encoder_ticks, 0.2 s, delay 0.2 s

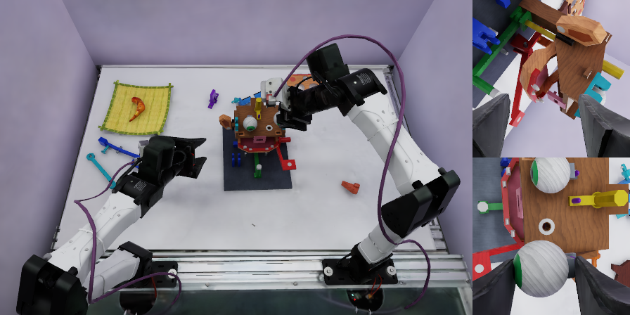R joints 26 95 105 -64 -29 -61, 336 -78 271, 23 66 -71, 95 -1 30, 43. L joints -26 56 36 -12 -4 -103, 295 137 181, 78 -31 -54, 56 -1 83, 54. Camera -164 54 954, 49 -2 -87, -2 -100 1
2341,3130,3244,1315,1714,1353,43,1754,2685,2458,1915,2007,878,54

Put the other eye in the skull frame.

2337,3166,3169,1456,1676,1335,0,1754,2685,2458,1915,2007,878,53
